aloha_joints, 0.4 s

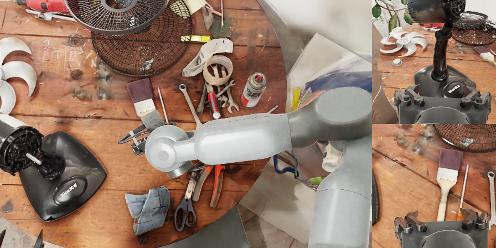R joints 12 56 -72 106 130 -17 63, 464 -27 87, 36 11 -93, 27 -96 -1, 89. L joints 117 -70 -72 -136 -24 32 32, 291 322 202, 78 -24 -58, -27 -96 3, 89. Camera 162 -40 1202, 27 -8 -96, -28 -96 0
[2.049, -1.224, -1.249, -2.379, -0.425, 0.567, 0.566, 1.00, 0.209, 0.973, -1.260, 1.853, 2.261, -0.301, 1.103, 0.99]

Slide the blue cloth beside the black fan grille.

[2.049, -1.224, -1.249, -2.379, -0.425, 0.567, 0.566, 1.00, 0.278, 0.887, -1.356, 1.913, 2.085, -0.497, 0.855, 1.00]
